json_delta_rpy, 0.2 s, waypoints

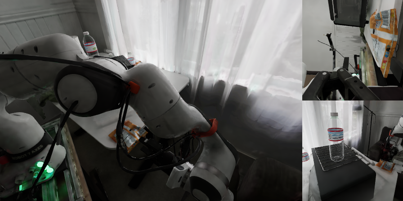R 341 -182 54, -26 96 4, 2 5 -100, 69. Camera 197 -503 565, 42 65 -63, 81 -59 -7

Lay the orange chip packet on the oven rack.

{"arm": {"position": {"x": -1.1, "y": -2.9, "z": -18.2}, "rotation": {"roll": -0.2, "pitch": 1.9, "yaw": 1.0}}}
